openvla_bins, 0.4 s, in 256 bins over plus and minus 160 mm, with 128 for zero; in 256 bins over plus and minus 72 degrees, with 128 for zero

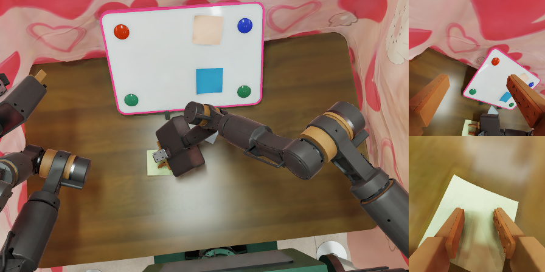R -129 70 1120, -59 39 70, -41 -90 15, 26. L -351 -109 791, 11 -63 77, 82 -38 -43, 53. Camera 1132, 0 -17 -98

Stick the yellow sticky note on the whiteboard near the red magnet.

142 135 126 129 131 128 93 128 128 128 128 128 128 184
